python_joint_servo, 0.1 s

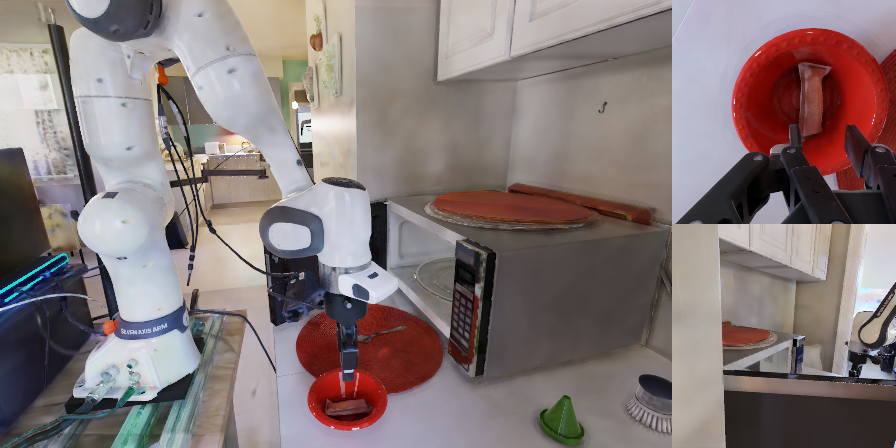R joints 6 1 -26 -158 0 160 -13, 368 -134 106, 0 0 -100, 9 100 0, 37. Camera 276 -637 526, 15 95 -27, 99 -16 -2
arm.servo_j([0.108, 0.015, -0.455, -2.758, 0.007, 2.788, -0.235])
arm.gripper.move(0.037)

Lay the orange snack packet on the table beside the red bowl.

arm.servo_j([0.111, 0.072, -0.439, -2.747, 0.083, 2.828, -0.275])
